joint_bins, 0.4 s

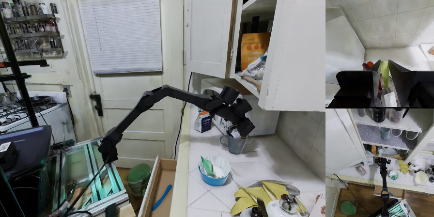R joints -29 136 115 -8 -2 10, 589 -318 158, 78 -39 -48, -53 -83 -17, 14. Camera -73 -691 510, 45 82 -36, 87 -50 -4

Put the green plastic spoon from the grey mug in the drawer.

129 112 101 157 131 123 0
